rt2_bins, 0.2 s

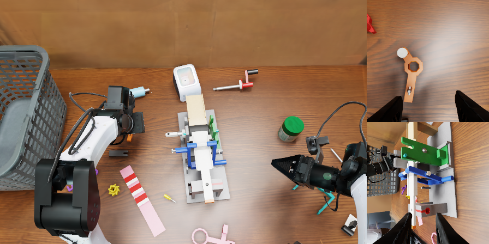R 248 -220 194, 46 74 -49, 0 -55 -84, 26. L 438 213 85, 41 -5 -91, 8 -99 9, 54. Camera 20 36 866, 48 0 -88, -2 -100 -1

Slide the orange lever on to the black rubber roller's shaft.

0 128 128 128 129 128 128 185 131 130 127 134 131 125 113
